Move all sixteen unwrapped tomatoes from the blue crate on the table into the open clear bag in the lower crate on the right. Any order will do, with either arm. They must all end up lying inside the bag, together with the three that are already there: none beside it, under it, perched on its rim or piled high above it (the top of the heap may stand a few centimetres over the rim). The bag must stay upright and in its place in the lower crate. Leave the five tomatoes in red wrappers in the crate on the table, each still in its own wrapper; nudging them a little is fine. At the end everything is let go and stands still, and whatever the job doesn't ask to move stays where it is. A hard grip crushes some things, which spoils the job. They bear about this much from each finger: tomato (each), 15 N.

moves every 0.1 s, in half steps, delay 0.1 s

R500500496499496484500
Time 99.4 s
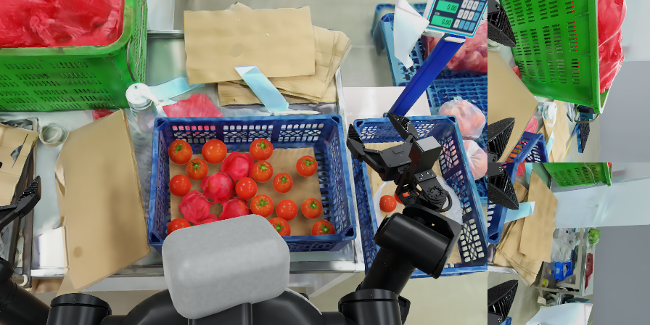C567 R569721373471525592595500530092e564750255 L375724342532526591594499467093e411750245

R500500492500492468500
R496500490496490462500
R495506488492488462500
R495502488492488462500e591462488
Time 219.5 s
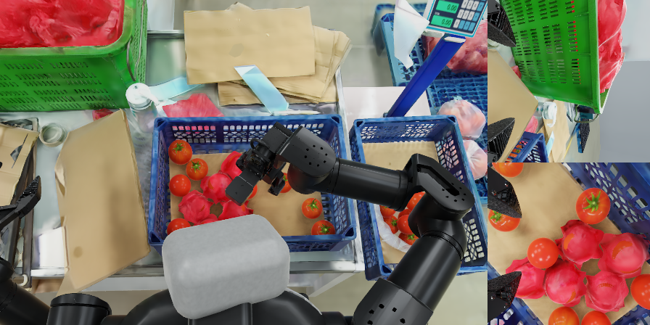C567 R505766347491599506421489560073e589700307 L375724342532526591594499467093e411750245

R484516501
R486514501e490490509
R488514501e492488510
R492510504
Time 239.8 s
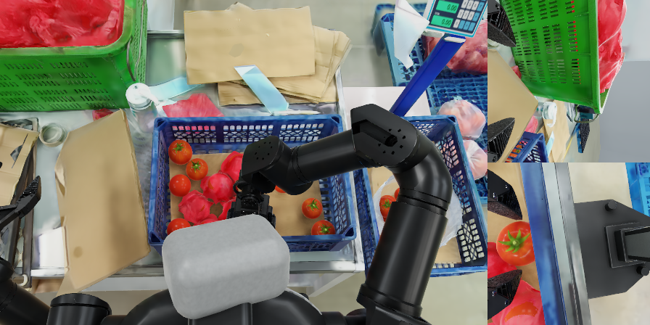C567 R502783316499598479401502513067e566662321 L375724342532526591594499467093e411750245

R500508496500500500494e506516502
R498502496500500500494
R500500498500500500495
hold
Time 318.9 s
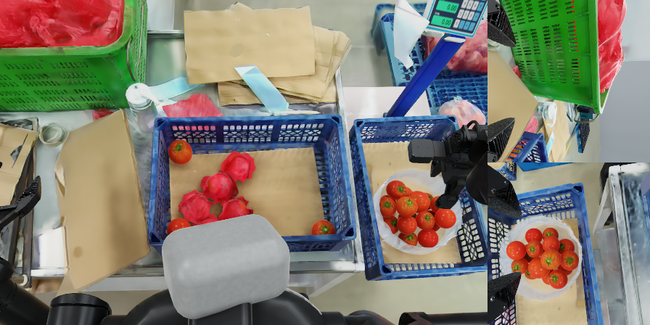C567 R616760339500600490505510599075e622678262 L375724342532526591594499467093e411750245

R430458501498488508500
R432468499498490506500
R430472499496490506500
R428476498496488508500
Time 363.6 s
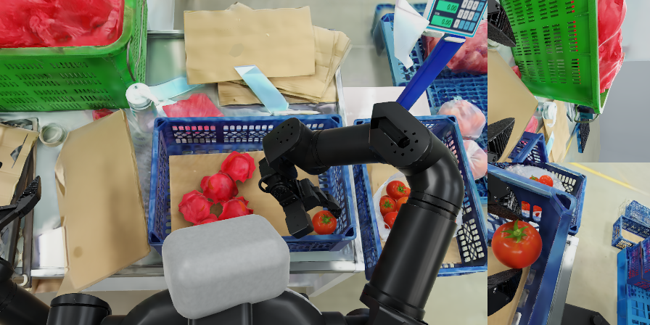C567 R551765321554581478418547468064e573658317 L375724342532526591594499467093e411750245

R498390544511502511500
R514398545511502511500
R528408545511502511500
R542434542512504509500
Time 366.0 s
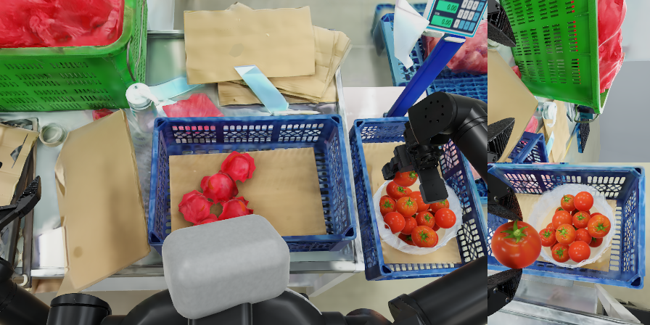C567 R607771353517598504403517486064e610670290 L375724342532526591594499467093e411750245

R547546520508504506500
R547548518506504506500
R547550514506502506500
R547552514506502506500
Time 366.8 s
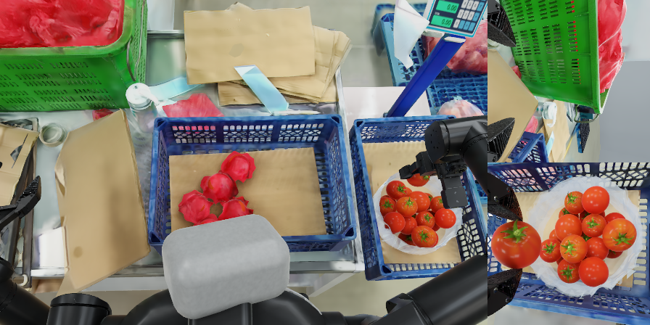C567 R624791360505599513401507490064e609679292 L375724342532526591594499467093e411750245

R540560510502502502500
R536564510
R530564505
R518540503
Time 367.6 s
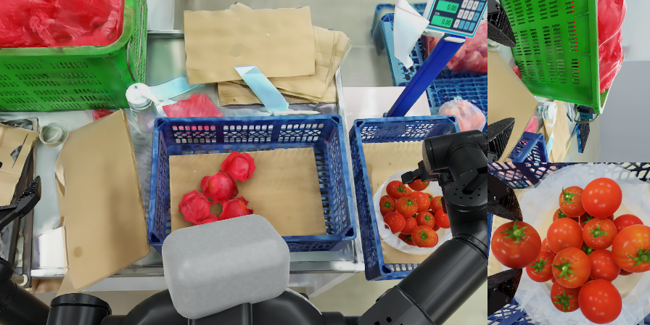C567 R631811363504599513401505490064e601691300 L375724342532526591594499467093e411750245

R504522502
R504518504
R504516504
R504514502
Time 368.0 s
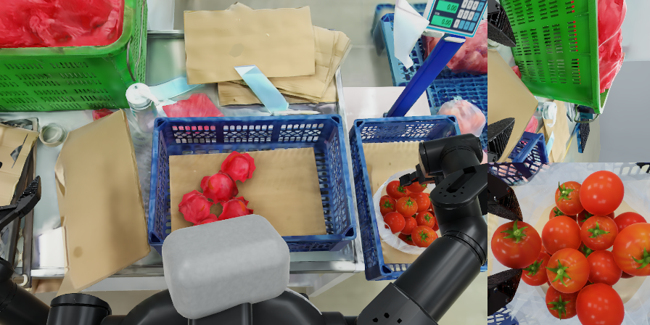C567 R631815363504599513401505490064e598695302 L375724342532526591594499467093e411750245

R502514502
R502514504
R502512504
R504506504
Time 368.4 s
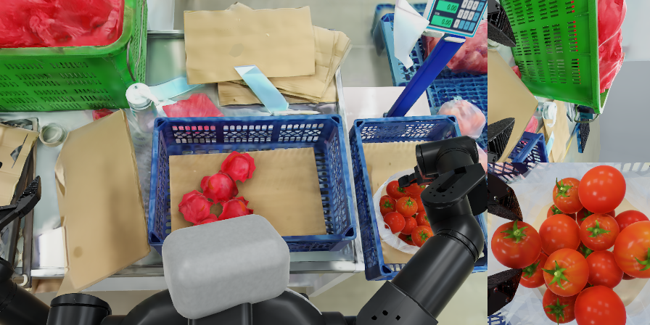C567 R631818363504599513401505490064e596698303 L375724342532526591594499467093e411750245

R504502502
R502500504
hold
R502498504
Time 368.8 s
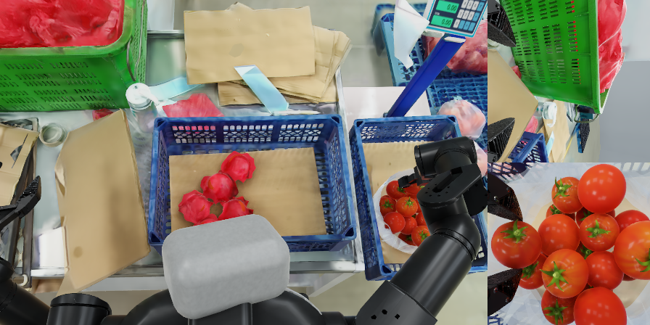C567 R631818364504599513401506491064e595699303 L375724342532526591594499467093e411750245

R502498504
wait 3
R500498500500500502514
R500498500500500502510
R502498500500500500507
R500496498
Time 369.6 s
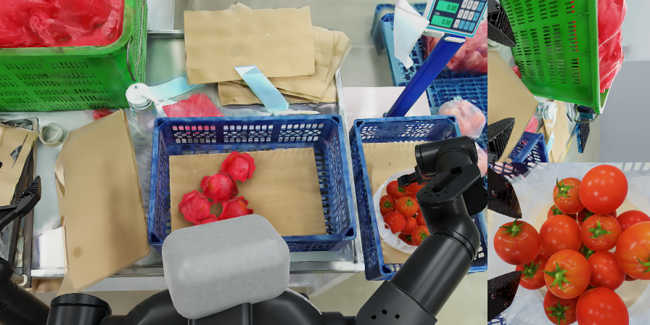C567 R632818364504599513401505491074e595698303 L375724342532526591594499467093e411750245

R498484498
R500474496
R500452496
R498438494
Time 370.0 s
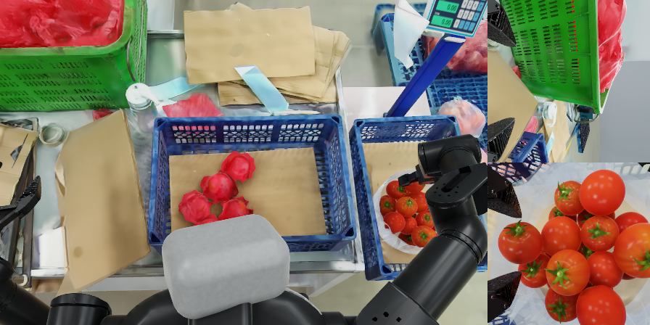C567 R631813363504599513401506491074e599693300 L375724342532526591594499467093e411750245

R494416490
R489406481
R485398475
R481396471
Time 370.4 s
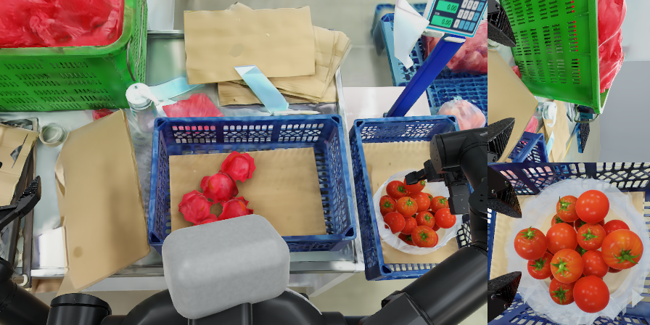C567 R631796358505599512401506491074e609681292 L375724342532526591594499467093e411750245

R480396469504500502519
R477398473504500502519e538476428
R473412481504498502515e525488445
R476422493504498502506
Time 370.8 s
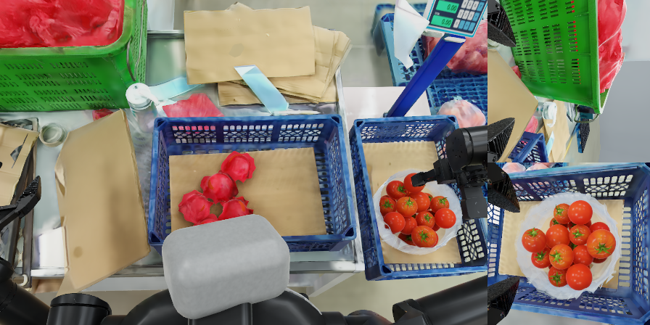C567 R627777351505599513401507491091e616673280 L375724342532526591594499467093e411750245

R478442493
R484454499
R490476500
R496492502
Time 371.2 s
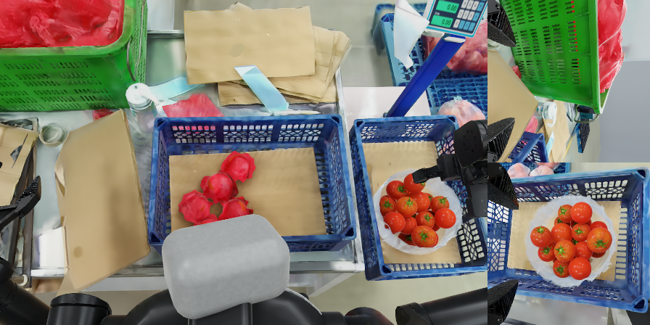C567 R624768349505599513401506490092e618672275 L375724342532526591594499467093e411750245

hold
hold
hold
hold
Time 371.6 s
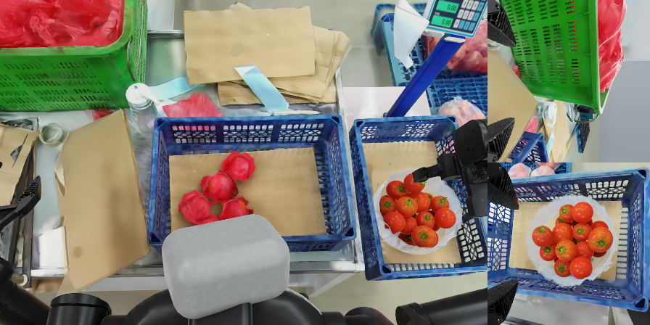C567 R624768349505599513401506490092e618672275 L375724342532526591594499467093e411750245

hold
hold
hold
hold
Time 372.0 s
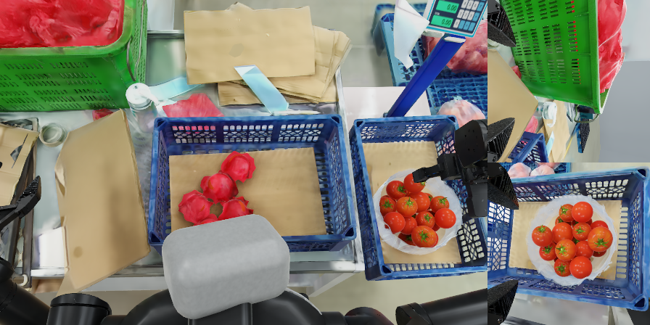C567 R624768349504599513401506491092e618672275 L375724342532526591594499467093e411750245

hold
hold
hold
hold
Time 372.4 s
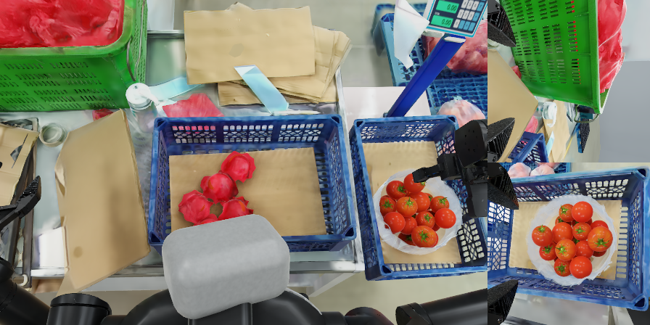C567 R624768349504599513401506491092e618672275 L375724342532526591594499467093e411750245

done
